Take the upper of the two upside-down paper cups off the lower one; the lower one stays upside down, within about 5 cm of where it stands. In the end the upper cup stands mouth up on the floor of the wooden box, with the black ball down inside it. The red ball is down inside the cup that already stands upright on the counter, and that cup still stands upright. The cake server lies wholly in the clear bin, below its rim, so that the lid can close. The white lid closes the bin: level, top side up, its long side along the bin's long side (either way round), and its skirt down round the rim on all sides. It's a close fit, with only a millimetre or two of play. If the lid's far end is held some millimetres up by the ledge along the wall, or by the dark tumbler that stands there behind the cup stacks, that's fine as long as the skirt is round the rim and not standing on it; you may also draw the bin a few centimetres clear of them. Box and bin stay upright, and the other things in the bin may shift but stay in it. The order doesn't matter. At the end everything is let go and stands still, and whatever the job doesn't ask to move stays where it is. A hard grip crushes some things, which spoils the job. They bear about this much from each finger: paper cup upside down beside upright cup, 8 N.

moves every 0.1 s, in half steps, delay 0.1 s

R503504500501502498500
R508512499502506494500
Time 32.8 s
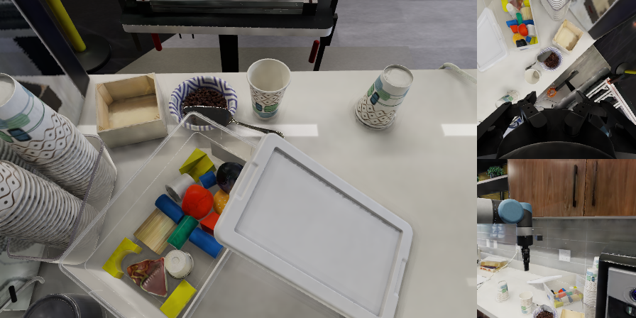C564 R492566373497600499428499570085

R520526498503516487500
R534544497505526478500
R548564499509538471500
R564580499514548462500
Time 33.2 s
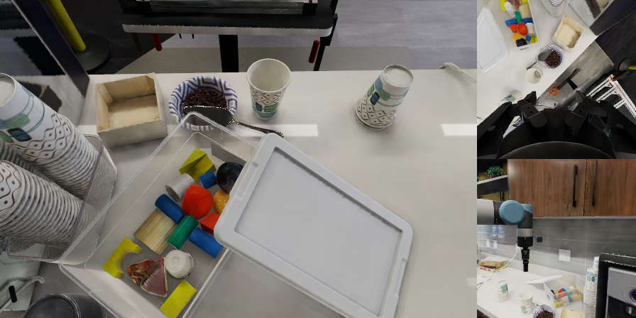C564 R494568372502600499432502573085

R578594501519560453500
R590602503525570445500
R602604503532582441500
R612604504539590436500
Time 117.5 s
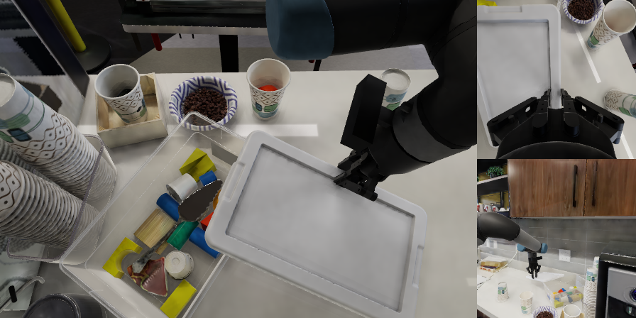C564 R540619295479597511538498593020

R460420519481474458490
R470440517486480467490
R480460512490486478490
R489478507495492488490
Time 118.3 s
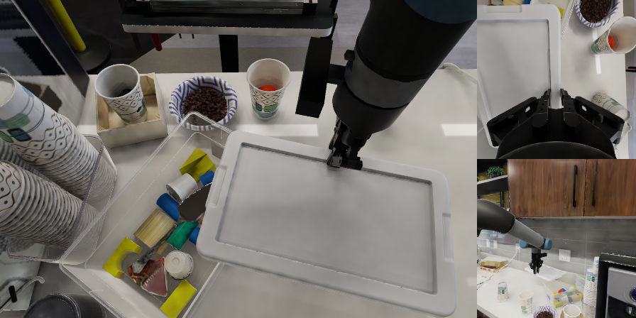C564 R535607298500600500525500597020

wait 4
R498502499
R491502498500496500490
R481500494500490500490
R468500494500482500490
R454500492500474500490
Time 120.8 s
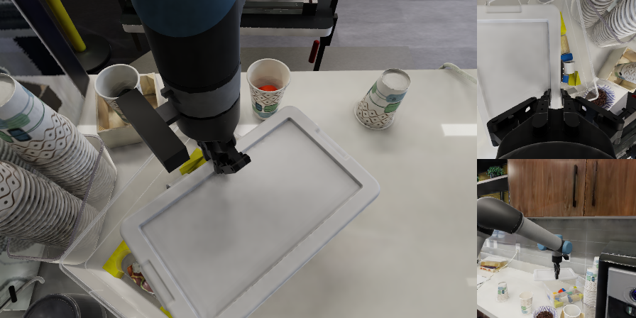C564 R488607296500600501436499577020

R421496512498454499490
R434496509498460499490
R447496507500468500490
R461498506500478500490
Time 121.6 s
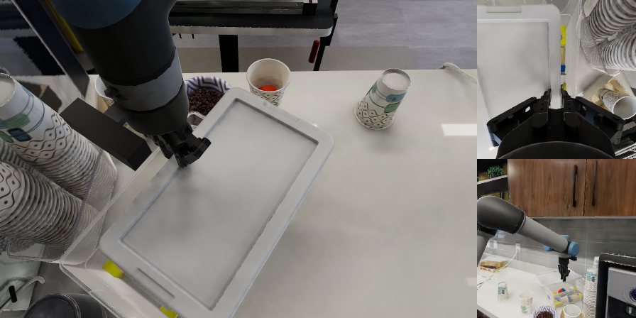C564 R475607299500600501418500557020

hold
hold
hold
hold
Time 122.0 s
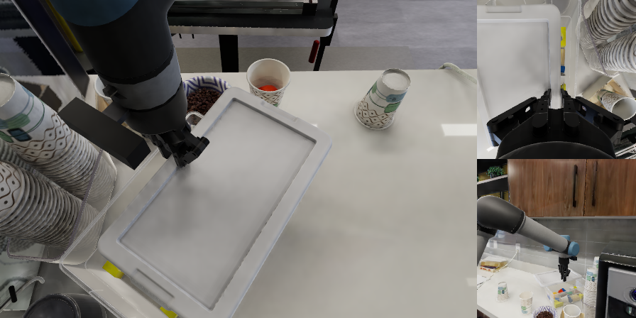C564 R474607298500600500417500556020

hold
R467508493500500503490
R405520479501500514490
R373526473503500518490
R387524475501500517490
R419518481501500511490
R452512488500500506490
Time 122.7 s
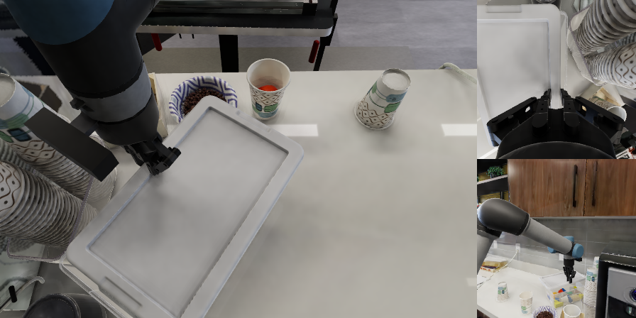C564 R463609296494600500418494556020

R475508492
R488506495
R493504496
R497504497
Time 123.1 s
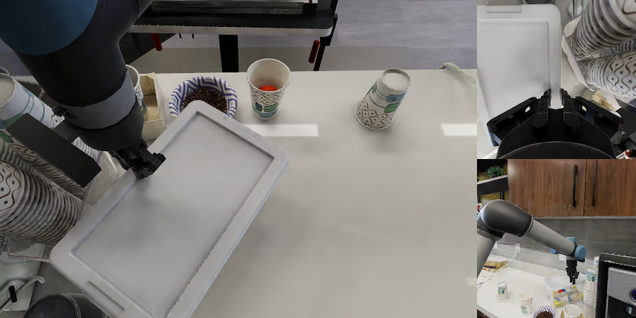C564 R458610295492600500418493557020

hold
hold
hold
hold
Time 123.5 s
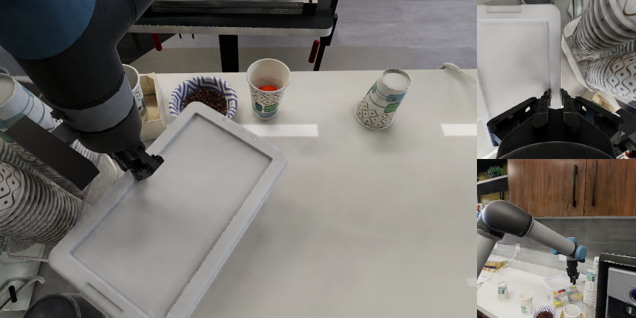C564 R458610295492600501418493556020

R503502500
R503504500
R502506501
R502508501
R502508501
R503510503
R503510503
R503510503
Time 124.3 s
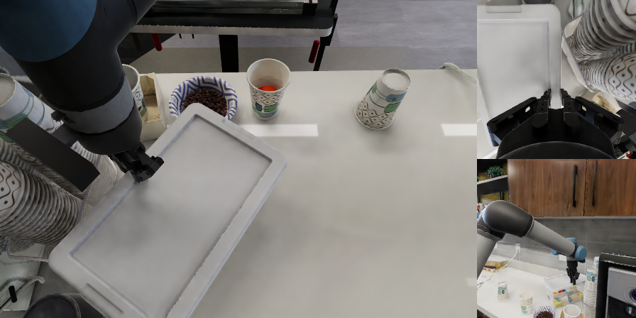C564 R458611295492600500418493556020

R503510503
R503512503
R503510503
R503510503
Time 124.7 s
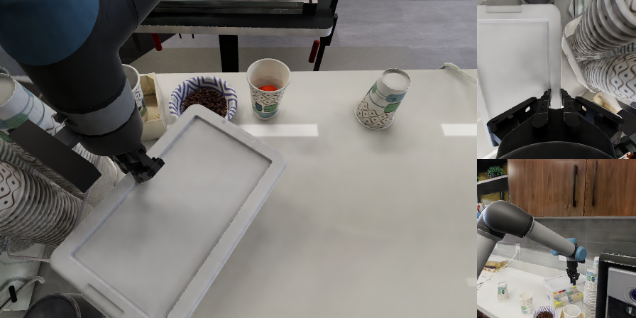C564 R458612295492600500418493556020

R503510503
R503510503
R502508501
R498506499
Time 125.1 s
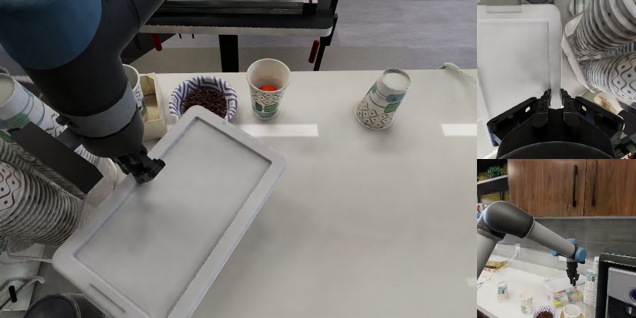C564 R458613295492600500418493556020

R500504497
R498502496
R497500495
R497498495
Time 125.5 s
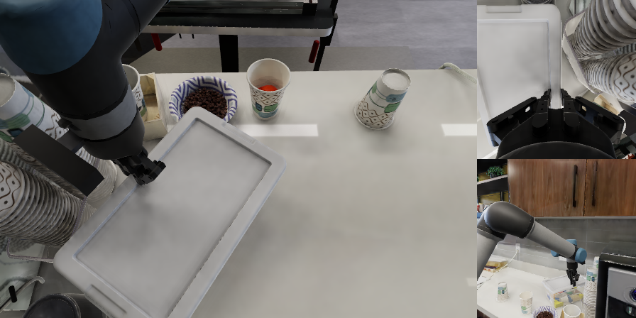C564 R458614295492600501418493556020

R497498495
R497498495
R495498496
R497500497
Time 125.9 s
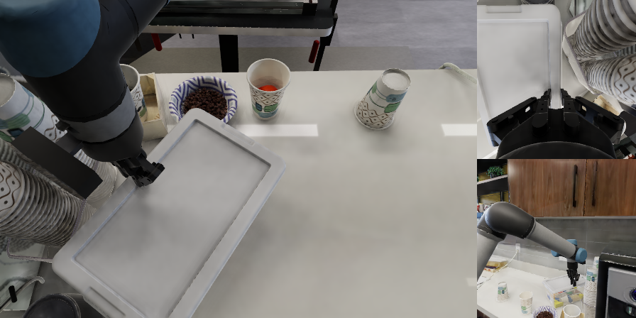C564 R457614294492600501418493556020

R497502497503500500490
hold
R497502497504500498490
R498504499
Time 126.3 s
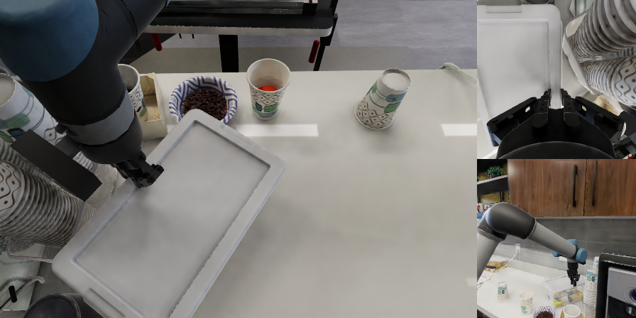C564 R457614293492600501418493556020

R498504499505500497490
R497504500
R497504500
R497504500504500498490
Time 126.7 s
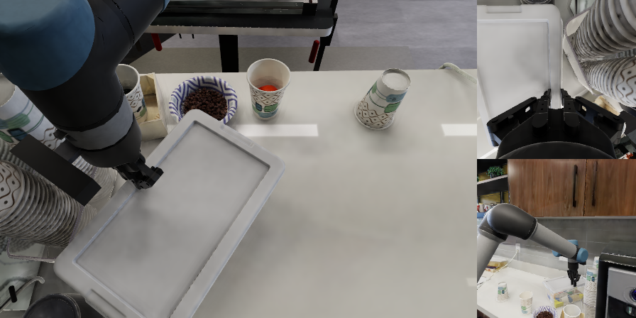C564 R457615293493600503418492556020

R497502500
R496500502
R495498503
R493498505
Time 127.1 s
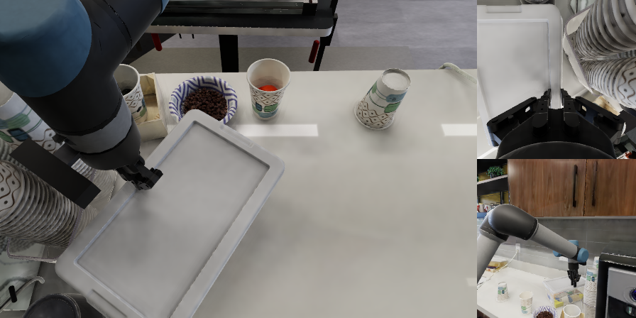C564 R457615293493600504418492556020

R493498505
R493498505
R495500503500500497490
R497502503
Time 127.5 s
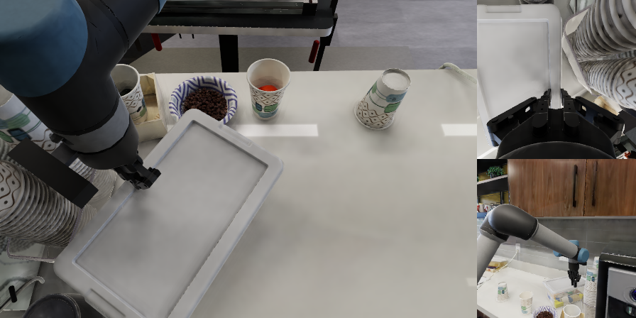C564 R456615294494600504418492556020

R497504503
R500506503498500496490
R502506501
R502506501
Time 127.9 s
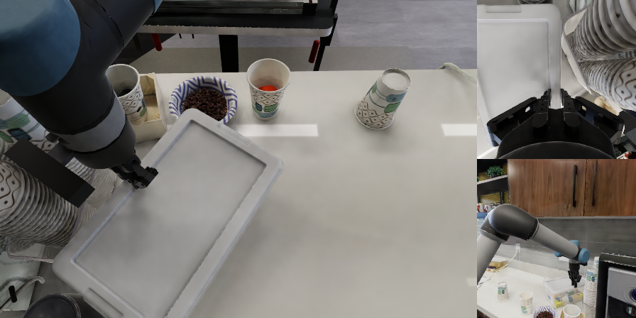C564 R456616294495600504417493556020

R502506501497500497490
R502508501
R502506501497500497490
R502506501
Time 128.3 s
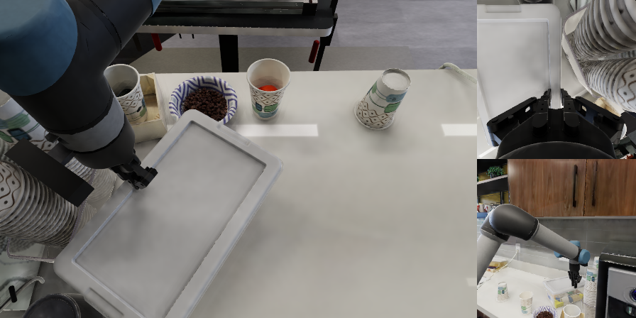C564 R455617294496600503417495556020

R502506501498500496490
R502506501
R502506501497500495490
R503508500
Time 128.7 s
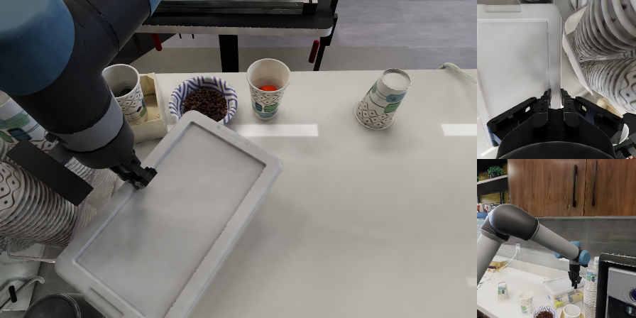C564 R455617294497600502417496556020

R503508500
R503506500
R503506500497500497490
R503506500
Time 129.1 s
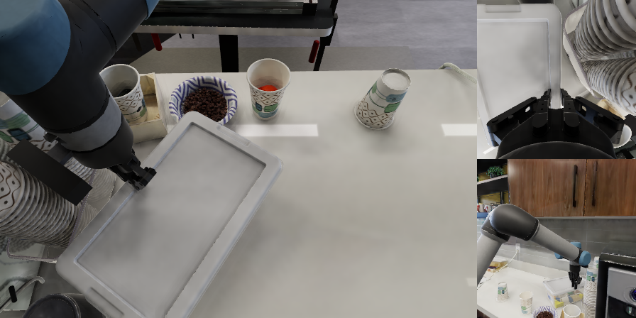C564 R455618294499600502417498556020

R503506500
R503504500
hold
hold
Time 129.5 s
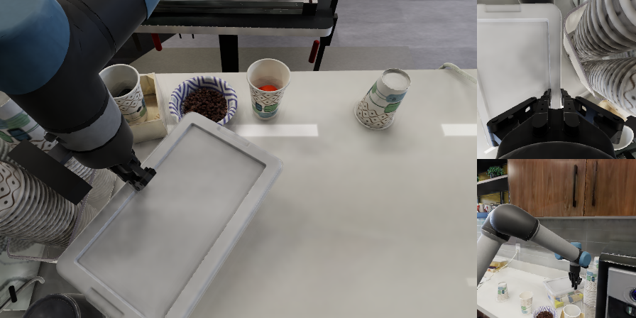C564 R455619294499600501417499556020

hold
R503500500498500499518
R503498500498500499518
R503498500498500499518
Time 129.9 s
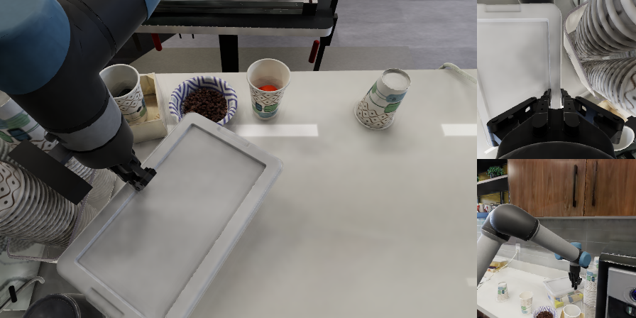C564 R455619294500600500417499556020

R502498501500500500518
R502480501500500500515
R500460500
R500420500500500500540
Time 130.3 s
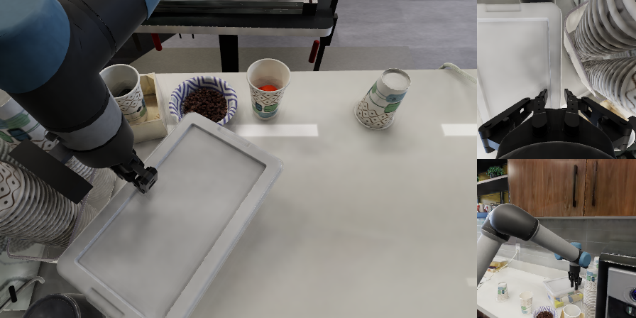C564 R456619294500600500417500556038

R498386499500500500540
R500398497500500500540
R500422497500500500540
R498450499500500500536
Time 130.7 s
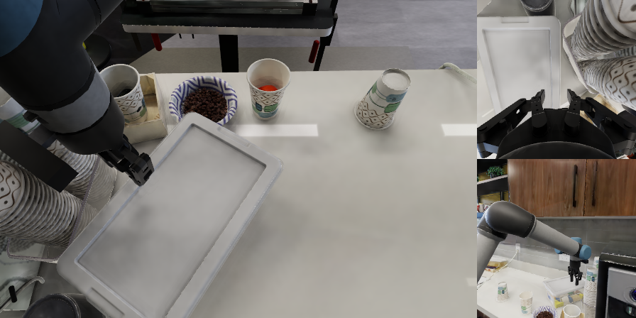C564 R456609294500600501417500556056

R498472499499500502521
R498482499499500502507
R497490497499500502507
R498496499
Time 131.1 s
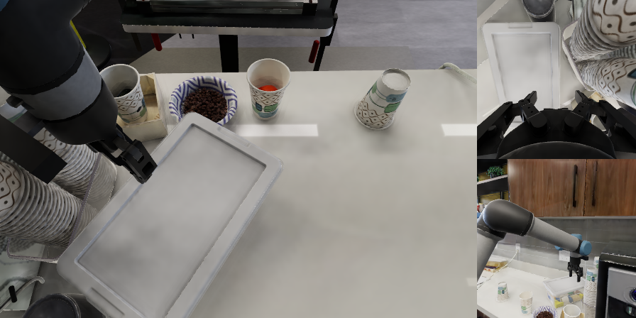C564 R456604294500600500417500556084

hold
hold
hold
hold
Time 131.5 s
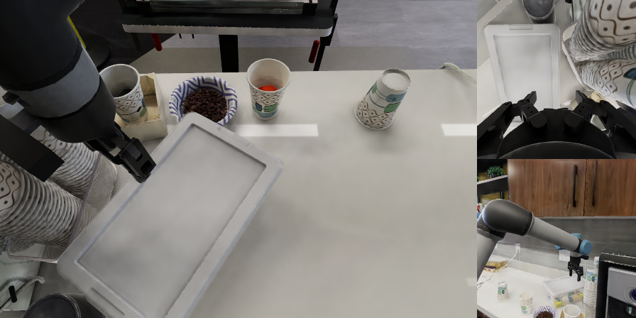C564 R456603294500600500417500556085

hold
R500504500
R502504501
hold
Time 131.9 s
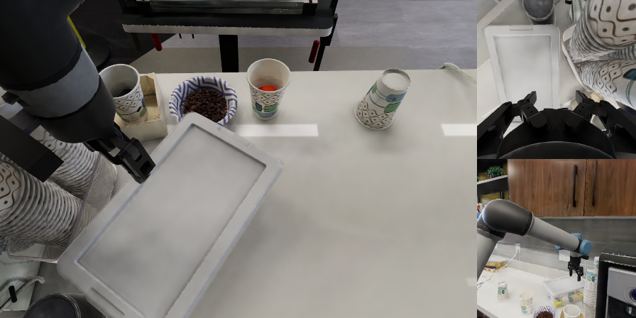C564 R455603294500600500417500556085

hold
hold
hold
hold
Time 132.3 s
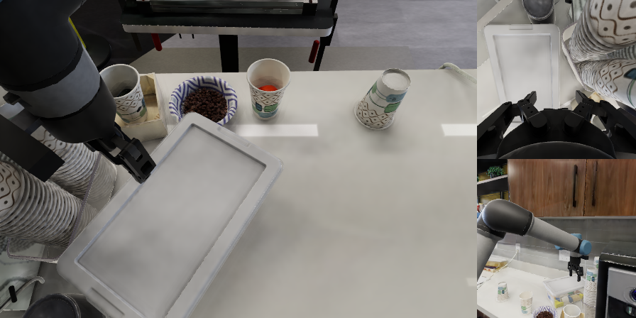C564 R456604294500600500417500556085

hold
hold
hold
hold
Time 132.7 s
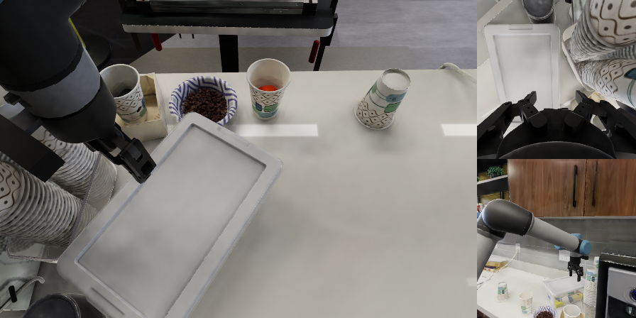C564 R456604294500600500417500556085

done
